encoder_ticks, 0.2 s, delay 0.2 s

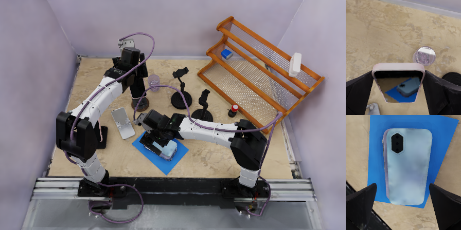R joints 63 106 79 -37 2 2, 188 63 79, 22 37 -90, 87 -50 0, 88. L joints -21 99 87 -26 -24 -22, 472 185 214, 81 12 -57, 19 -98 6, 76. Camera -152 11 957, 48 -1 -88, 0 -100 1
2766,3254,2943,1629,2074,2075,88,1810,3179,3042,1753,1780,1795,76

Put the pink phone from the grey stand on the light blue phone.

2778,3018,2776,1839,2029,2118,89,1812,2958,2980,1679,2031,1893,62
